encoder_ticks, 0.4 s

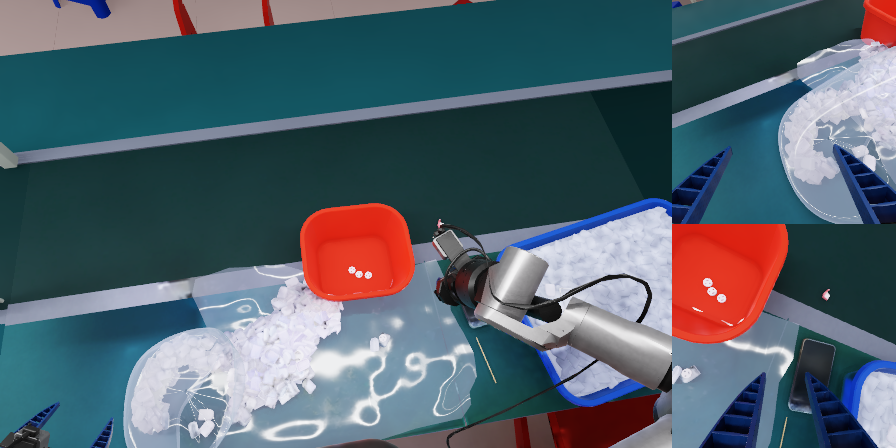R joints -60 -93 62 -120 110 -56 120, 413 -326 188, 43 1 -90, 36 -92 16, 38. L joints 31 25 56 -124 -88 -77 -35, 251 418 207, 76 -31 -57, -40 -92 -4, 102. Camera 142 -36 1115, 42 -7 -90, -16 -99 0
1369,989,2757,682,3305,1407,3413,38,2398,2330,2684,638,1049,1174,1654,102

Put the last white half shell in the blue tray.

1366,976,2755,667,3290,1405,3399,40,2398,2330,2684,638,1049,1174,1654,102
